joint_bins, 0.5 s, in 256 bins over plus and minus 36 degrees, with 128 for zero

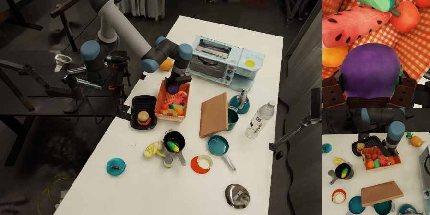R joints -189 -71 110 -120 -94 40, 515 37 118, -18 -3 -98, -74 -66 15, 56. Camera 773 -769 1056, -23 55 -80, 92 38 0

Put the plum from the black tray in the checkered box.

128 133 133 118 128 128 48
